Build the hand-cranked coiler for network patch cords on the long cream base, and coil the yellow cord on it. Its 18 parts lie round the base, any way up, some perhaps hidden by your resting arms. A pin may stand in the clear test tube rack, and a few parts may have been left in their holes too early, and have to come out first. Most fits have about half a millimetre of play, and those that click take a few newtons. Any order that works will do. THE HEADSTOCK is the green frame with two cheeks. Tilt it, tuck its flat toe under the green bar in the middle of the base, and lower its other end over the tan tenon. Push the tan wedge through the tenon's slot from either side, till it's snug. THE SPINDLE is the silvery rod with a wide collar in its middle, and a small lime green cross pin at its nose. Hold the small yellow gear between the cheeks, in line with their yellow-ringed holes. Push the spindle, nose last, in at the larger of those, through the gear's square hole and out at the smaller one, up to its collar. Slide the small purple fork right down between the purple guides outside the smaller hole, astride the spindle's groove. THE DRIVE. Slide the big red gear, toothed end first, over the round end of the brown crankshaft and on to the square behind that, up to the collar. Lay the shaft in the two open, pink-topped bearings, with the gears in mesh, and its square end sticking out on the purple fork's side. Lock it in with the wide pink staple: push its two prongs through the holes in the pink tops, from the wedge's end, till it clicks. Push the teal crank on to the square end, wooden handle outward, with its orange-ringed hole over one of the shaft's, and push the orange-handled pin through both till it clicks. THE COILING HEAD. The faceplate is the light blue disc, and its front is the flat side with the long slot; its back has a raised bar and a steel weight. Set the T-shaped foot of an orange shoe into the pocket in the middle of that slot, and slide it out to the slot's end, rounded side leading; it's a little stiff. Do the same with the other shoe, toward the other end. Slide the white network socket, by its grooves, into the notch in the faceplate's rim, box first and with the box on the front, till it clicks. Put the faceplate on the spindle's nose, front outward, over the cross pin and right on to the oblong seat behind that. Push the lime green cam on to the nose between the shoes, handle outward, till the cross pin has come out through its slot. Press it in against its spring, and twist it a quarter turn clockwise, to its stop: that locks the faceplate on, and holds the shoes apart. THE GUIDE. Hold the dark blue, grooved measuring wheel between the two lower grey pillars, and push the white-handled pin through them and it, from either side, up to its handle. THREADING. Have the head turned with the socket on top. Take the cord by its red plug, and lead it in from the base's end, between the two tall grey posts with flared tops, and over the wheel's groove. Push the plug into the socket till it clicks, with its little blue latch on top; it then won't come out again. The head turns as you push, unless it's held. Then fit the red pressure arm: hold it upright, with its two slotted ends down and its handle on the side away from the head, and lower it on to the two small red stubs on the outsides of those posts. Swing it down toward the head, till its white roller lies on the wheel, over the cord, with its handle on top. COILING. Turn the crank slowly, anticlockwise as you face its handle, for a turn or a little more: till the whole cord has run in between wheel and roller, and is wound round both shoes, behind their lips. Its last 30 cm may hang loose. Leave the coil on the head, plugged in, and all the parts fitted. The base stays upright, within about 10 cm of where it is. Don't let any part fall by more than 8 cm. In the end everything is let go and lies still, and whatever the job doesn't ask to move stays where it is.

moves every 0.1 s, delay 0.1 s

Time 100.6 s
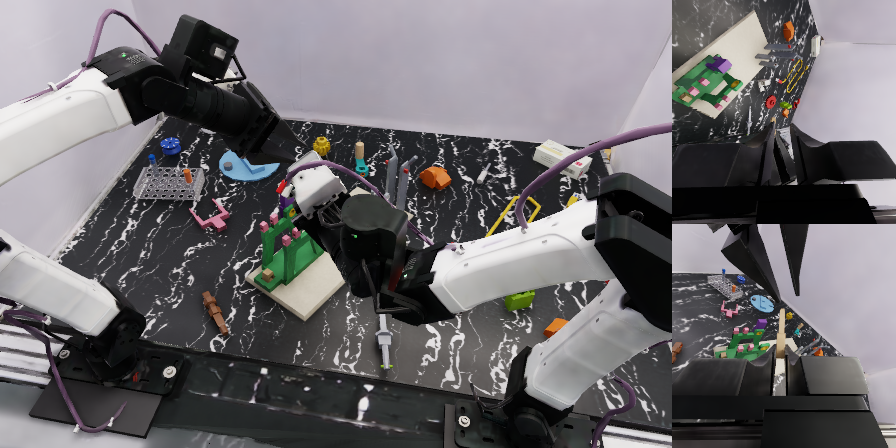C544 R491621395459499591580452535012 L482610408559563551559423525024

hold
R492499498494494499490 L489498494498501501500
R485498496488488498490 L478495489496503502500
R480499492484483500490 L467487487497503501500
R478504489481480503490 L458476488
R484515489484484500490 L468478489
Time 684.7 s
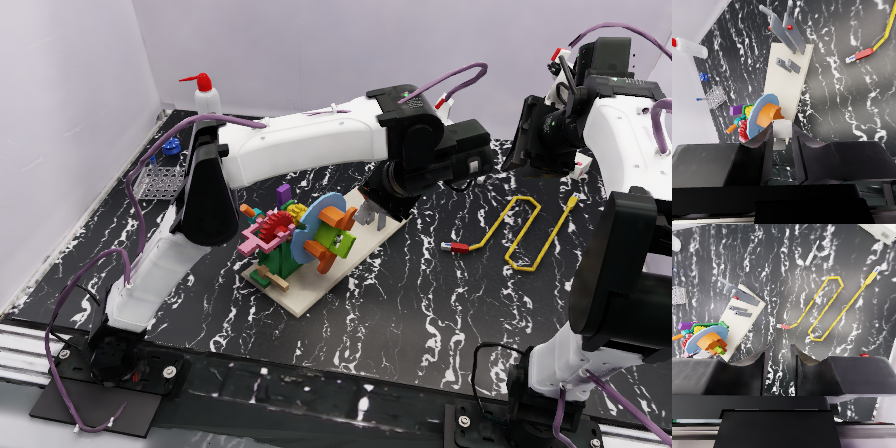C544 R569621414484568571596527496033 L513629404497567574576550458025

R497499500501498501500 L478483493508517526490
R482499498501491504500 L477490494507516527490
R467500496502484508500 L476496494507516528490
R469501496501485507500 L483497497506512521490
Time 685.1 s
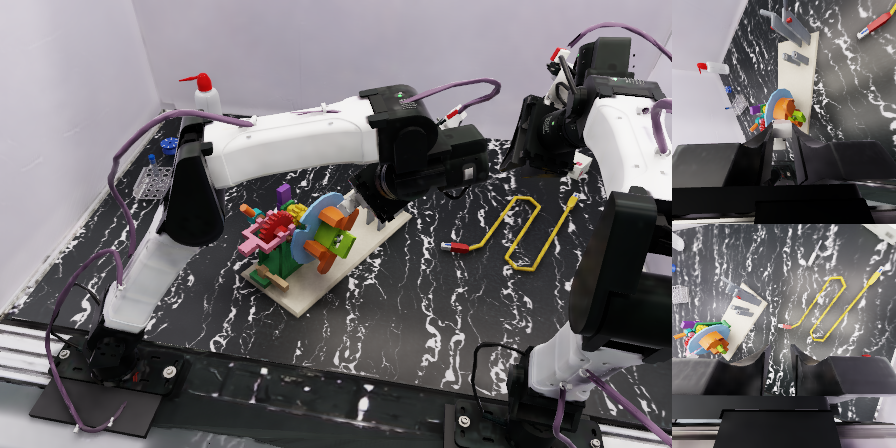C544 R567621414481567571596529499033 L509626401497565576559562449025

R461503494502480508500 L483498497507512521490
R457505493502478509500 L484498497507512521490
R451507491502474510500 L481501496507514524490
R448507491502473511500 L482502495507515525490
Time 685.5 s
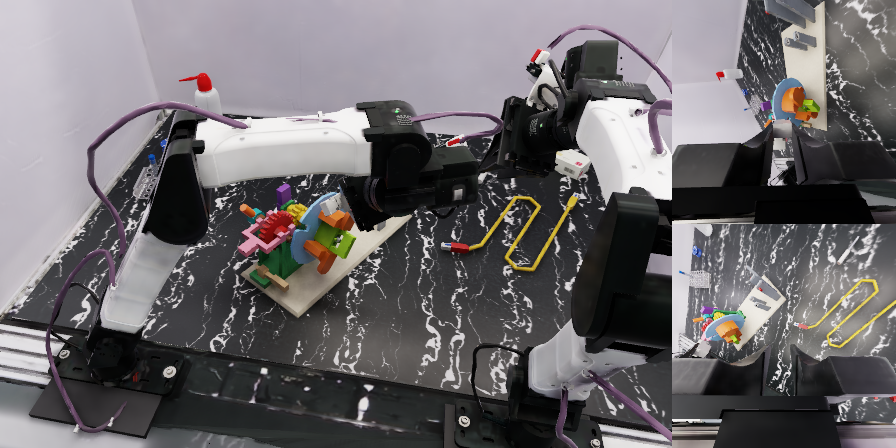C544 R555621412460564566591538518033 L502627399492563577536574444025

R449506492503473511500 L481502496507515526490
R449507492502473511500 L481501497507515526490
R449508491502473511500 L481501498507515526490
R449507490503473511500 L481501498507515526490
